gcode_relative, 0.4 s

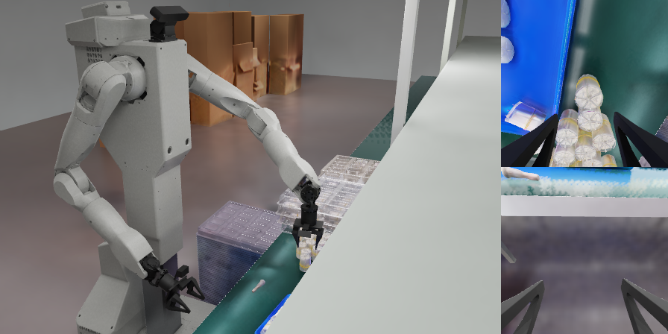R 348 -262 -52, 92 -3 -39, -3 -100 1, 89. L 655 36 100, 0 -5 -100, -98 -18 0, 63. Base. Camera 1109 -1408 955, -40 85 -34, 90 43 0

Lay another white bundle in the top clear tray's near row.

T1 G91 G1 X0.0 Y0.0 Z0.0 A0.0 B0.0 C0.0 S89.3
T2 G91 G1 X-1.1 Y-1.9 Z-4.1 A0.1 B0.1 C0.1 S63.7
